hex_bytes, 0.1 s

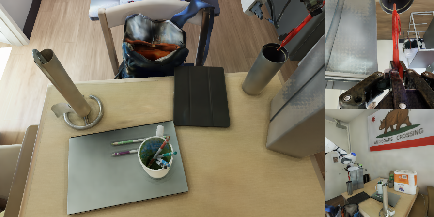R 341 321 418, 70 72 -1, 2 0 100, 10. Camera 667, -1 89 45, 100 1 0

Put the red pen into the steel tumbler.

8937FF880800800800FFF
